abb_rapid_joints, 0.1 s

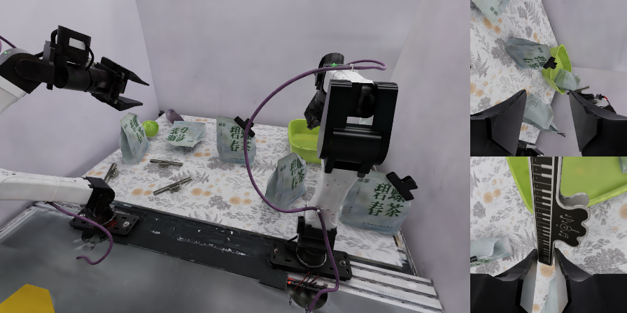R joints -2 81 75 -38 1 26, 380 -303 227, 71 -4 -70, -34 -90 -29, 19. L joints -32 41 71 -57 -19 -83, 196 208 357, 89 -16 -42, 34 -36 87, 55. Camera -365 -186 576, 80 17 -57, 20 -98 -1
T_ROB_R: MoveAbsJ [-2.0,80.6,74.6,-38.2,0.8,25.7], vmax, fine, tool0;
T_ROB_R: g_MoveTo 18.9;
T_ROB_L: MoveAbsJ [-32.1,40.6,71.1,-57.2,-19.2,-82.6], vmax, fine, tool0;
T_ROB_L: g_MoveTo 54.9;

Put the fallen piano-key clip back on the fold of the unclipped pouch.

T_ROB_R: MoveAbsJ [7.4,73.8,69.8,-28.0,-0.6,0.9], vmax, fine, tool0;
T_ROB_R: g_MoveTo 0.0;
T_ROB_L: MoveAbsJ [-35.3,42.2,72.8,-64.3,-10.2,-77.1], vmax, fine, tool0;
T_ROB_L: g_MoveTo 55.7;
